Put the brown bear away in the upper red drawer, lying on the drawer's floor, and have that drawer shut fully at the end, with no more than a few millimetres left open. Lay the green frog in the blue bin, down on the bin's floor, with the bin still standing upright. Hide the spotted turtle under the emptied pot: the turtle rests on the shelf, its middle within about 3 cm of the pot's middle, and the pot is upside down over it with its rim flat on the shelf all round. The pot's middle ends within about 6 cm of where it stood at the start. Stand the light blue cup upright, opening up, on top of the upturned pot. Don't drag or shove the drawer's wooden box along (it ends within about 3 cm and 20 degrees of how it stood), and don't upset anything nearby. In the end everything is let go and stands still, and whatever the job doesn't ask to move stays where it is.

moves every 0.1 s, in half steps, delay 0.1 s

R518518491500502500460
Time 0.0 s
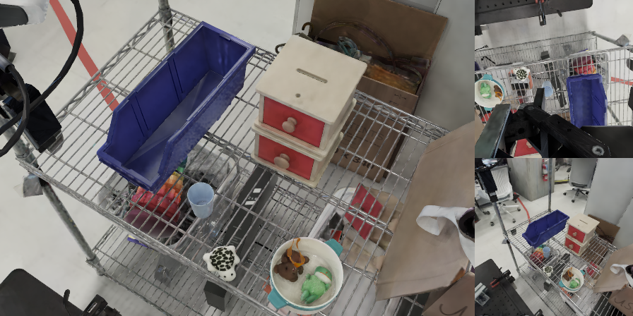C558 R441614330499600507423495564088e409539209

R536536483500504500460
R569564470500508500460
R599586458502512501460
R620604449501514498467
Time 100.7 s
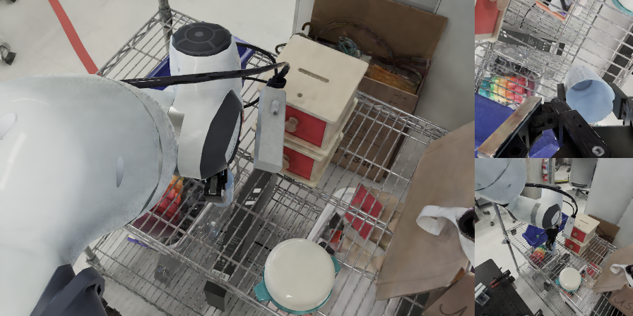C558 R495696354503600500491501400049e458563263

R611498391500498507490
R609496398503498507490
R596494413503498507490e539494447
R585494425505498506490e536498452
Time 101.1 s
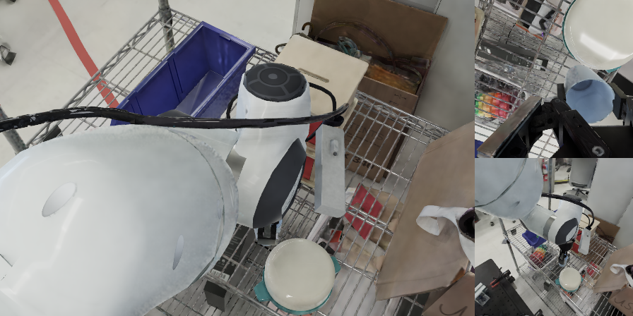C558 R514696336502600498491498400049e463561255

R566498446505496506490
R553502458504496505490
R531512480503496502490
R513522495503496502490
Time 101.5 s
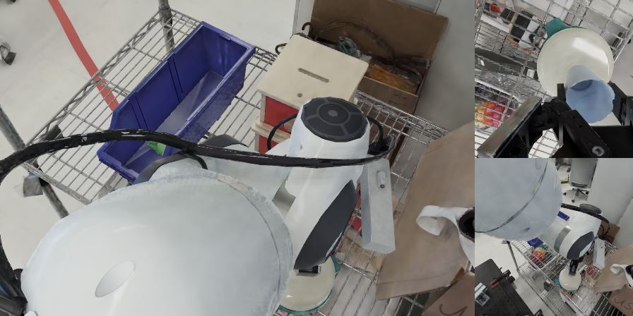C558 R526696325501600498490499401049e468561249

R504534505503496502490
R502542511503496502490
R505536511503496502490
R507526512
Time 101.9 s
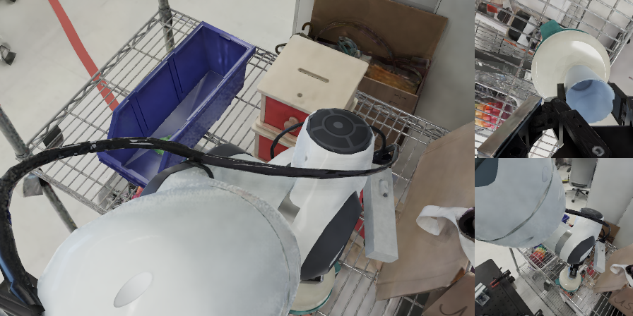C558 R526699323500600499490499400049e469562249

R509516511
R511510512
R513508513
R511508512
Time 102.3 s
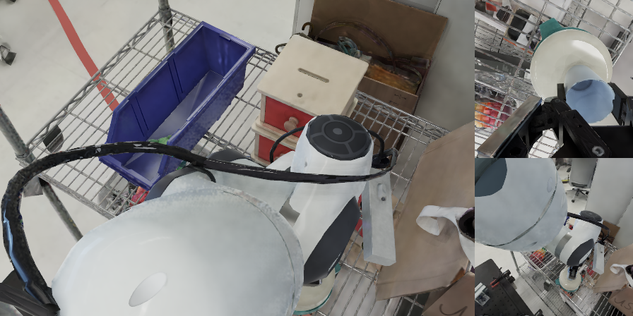C558 R526701323500600499491499400049e470563249

R509508511
R506506509
R503502507
hold
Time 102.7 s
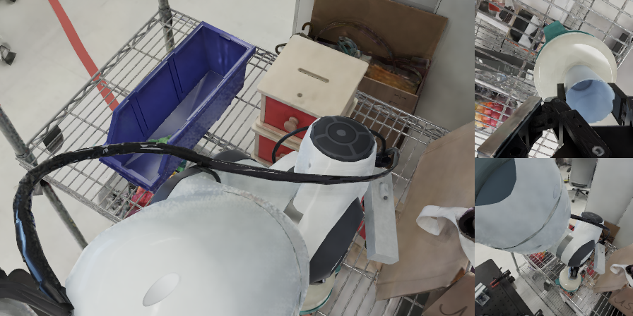C558 R527702325500600500492500400049e471564249

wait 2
R496498499
R496498499
R497498498
R497498498
R497498498
R497498498
R497498498
R498498496500500500528
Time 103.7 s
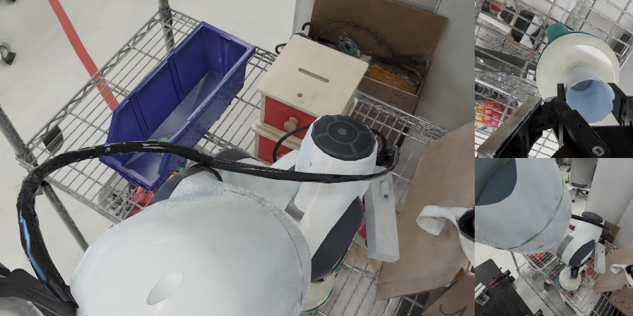C558 R527702325500600500492500400049e471565250

R498498496500500500528
R498498496500500500528
R498498496500500500521
R498498496500500500513
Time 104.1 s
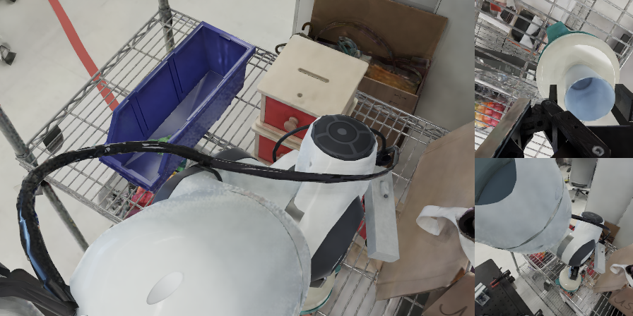C558 R527702325500600500492500400068e471565250

R498498496
R498498496
R497498498
hold
hold
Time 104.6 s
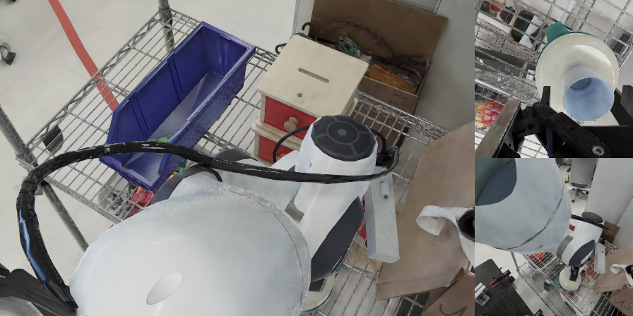C558 R527702325500600500492500400077e471564250

hold
hold
hold
R502474501
